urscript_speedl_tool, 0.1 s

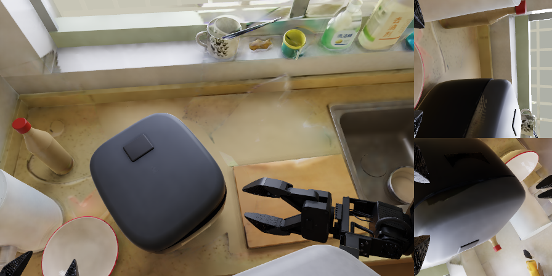R 82 602 177, -90 33 28, -12 -81 57, 63. L -320 660 86, 16 29 94, 99 0 -17, 92. Camera 821, 0 88 48, 100 0 0

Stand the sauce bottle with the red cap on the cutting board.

speedl(in_tool([0.002, -0.119, 0.040, 0.15, -0.24, 1.41]), a=5) # right
rq_move(138) # right
speedl(in_tool([0.000, 0.000, 0.000, 0.00, 0.00, 0.00]), a=5) # left
rq_move(0) # left
